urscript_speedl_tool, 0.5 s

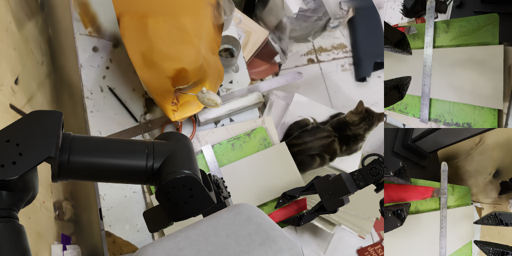R 226 1088 109, -76 57 -31, -37 1 93, 31. L 74 1013 138, 25 96 12, -38 -2 92, 37. Camera 1134, 0 96 29, 100 0 0

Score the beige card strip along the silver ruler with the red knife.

speedl(in_tool([-0.015, 0.002, 0.010, -0.01, -0.01, -0.01]), a=5) # right
rq_move(197) # right
speedl(in_tool([0.001, 0.000, 0.000, 0.00, 0.00, 0.00]), a=5) # left
rq_move(155) # left
